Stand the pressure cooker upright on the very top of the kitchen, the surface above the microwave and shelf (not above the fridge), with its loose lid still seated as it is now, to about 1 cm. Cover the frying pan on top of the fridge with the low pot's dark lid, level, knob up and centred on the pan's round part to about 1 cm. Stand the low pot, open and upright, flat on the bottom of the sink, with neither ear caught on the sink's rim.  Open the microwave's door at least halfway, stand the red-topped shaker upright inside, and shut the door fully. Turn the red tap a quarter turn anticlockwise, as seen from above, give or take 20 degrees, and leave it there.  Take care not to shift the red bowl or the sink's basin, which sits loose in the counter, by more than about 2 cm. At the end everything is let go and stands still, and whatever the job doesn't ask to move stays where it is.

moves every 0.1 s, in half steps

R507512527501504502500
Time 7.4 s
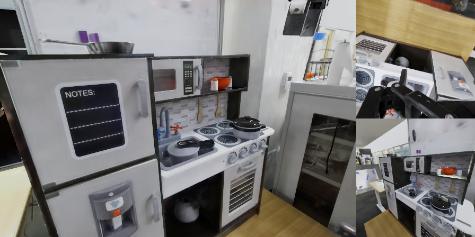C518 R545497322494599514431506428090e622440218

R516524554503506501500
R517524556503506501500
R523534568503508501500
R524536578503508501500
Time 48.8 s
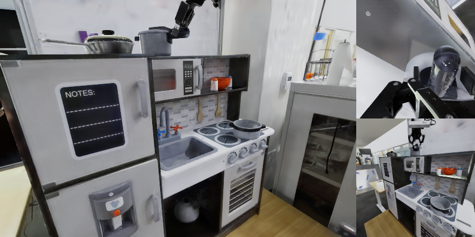C518 R498478427451586517477506403060e569433303

R504496494
R504498494
R505498496
R503498497
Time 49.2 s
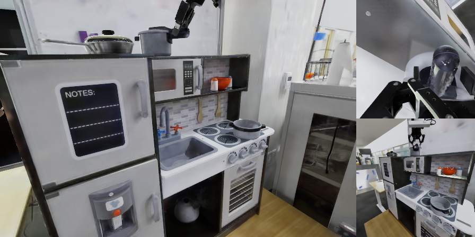C518 R498477427451586516477506403060e569433303

R503498497
R516478492
R530458488
R553448482499512498500
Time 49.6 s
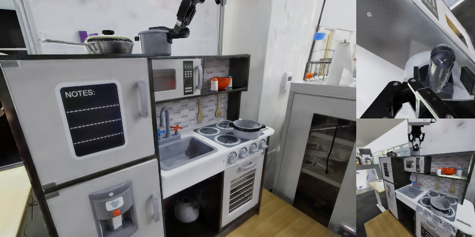C518 R500474426451586516477505403060e571432302

R571444480497522499500
R575454477497526499500
R583476470496536499500
R589496464496544499500
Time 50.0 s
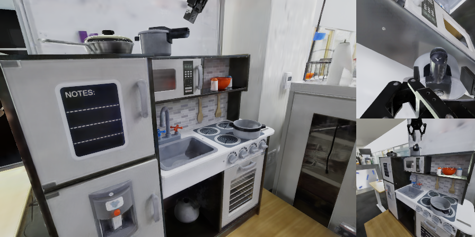C518 R511466424454586521465504407060e575428296

R564508472497536499500
R558524472498538501500
R555536475498544501500
R548564480500548500494
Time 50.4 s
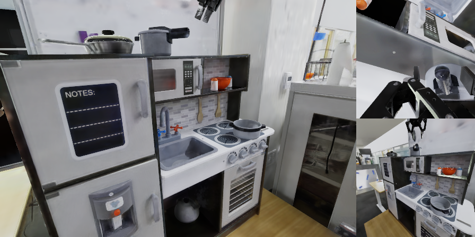C518 R521467422458587527449502414060e580424289

R540584480500550500494
R523576482501538502495
R510582486503534501500
R503584491503532501500
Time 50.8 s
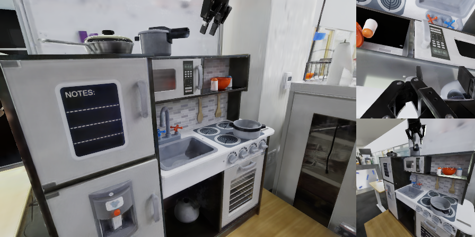C518 R526479420465588533431501427054e583422284

R498592494503532501500
R496570495503524501500
R492572496504524501500
R492574501504526501500
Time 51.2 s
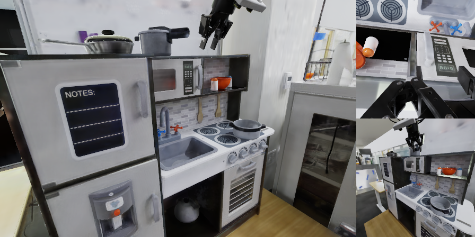C518 R526491420470588536423500436054e582422284

R491586503504528501500
R491570505504522501500
R487574513504520501500
R486574522504520501500
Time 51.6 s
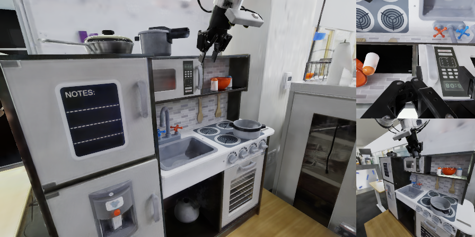C518 R525501419473588539417499444054e581423285

R485568524504520501500
R481562532504514501500
R478552535506508500500
R477540537506506500500
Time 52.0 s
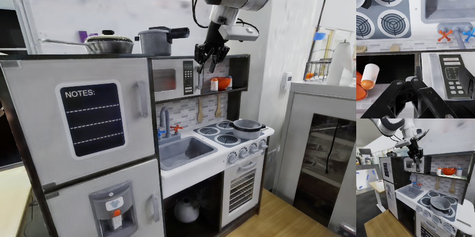C518 R524511422476589540414499450054e578424289

R477530537506504500500
R477520537505504503500
R476514535505504503500
R477512533505504503500
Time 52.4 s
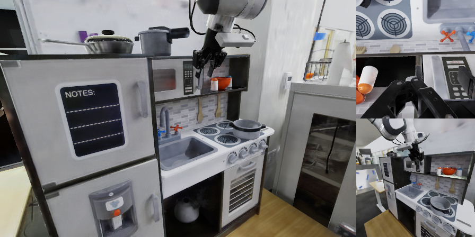C518 R523515424478589540413501450054e575426292

R477512533506504504500
R477514531506504504500
R477514531504504505500
R480512528504502505500
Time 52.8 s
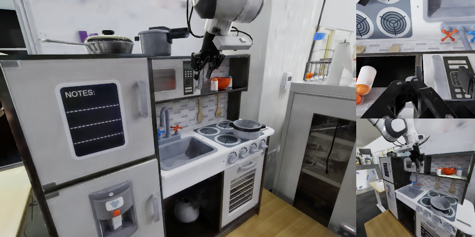C518 R522517426478589540413501450054e573427294

R483506525504502505500
R484504522506502504500
R488500521505502503500
R487500519505502503500
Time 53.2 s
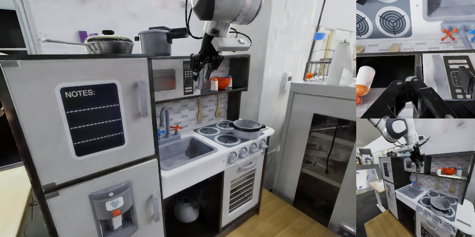C518 R521518427478589541413501451054e573428295

R489500518
R490502514
R493504511
R496502506
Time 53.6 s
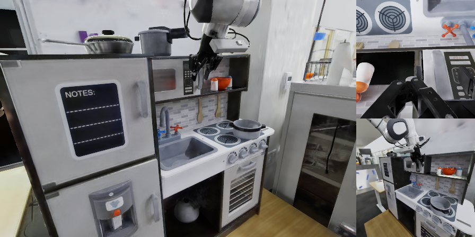C518 R520518429477588542413501451054e572428296

hold
hold
hold
hold
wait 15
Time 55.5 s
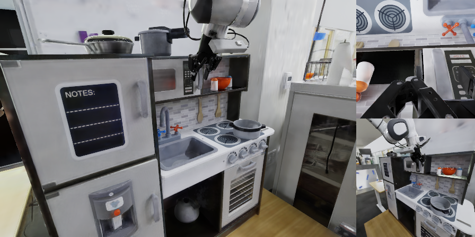C518 R520518430477587543413501452054e572429296

R501500497498500501460
R501500497498500501460
R501500496498500501460
R501500496498500501460
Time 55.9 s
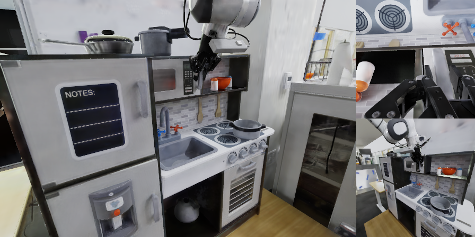C518 R520518430477587543412501452031e572429296

R499502496498500501469
R501502496498500501480
R501502496500500500483
R501502496500500500483
R501502496500500500483
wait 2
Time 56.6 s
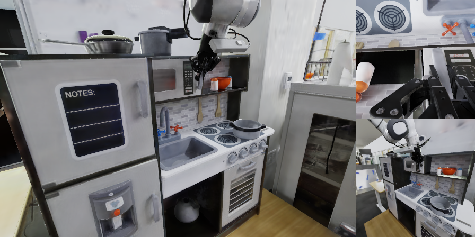C518 R520518429477587543412500452018e572428296

hold
hold
R504502492500502500490
R508502485500506500490
R513502470500514500490
